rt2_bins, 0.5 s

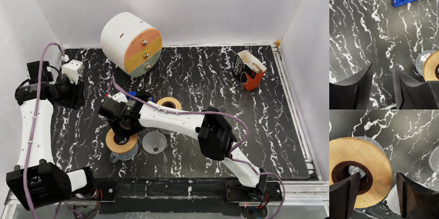R 203 152 109, 39 24 -89, 53 -85 0, 59. L 279 327 221, 62 -24 -75, -36 -93 0, 29. Camera -210 -15 952, 52 4 -85, 1 -100 -4

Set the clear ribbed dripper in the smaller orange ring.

0 126 119 139 118 128 130 78 128 128 128 128 128 128 174
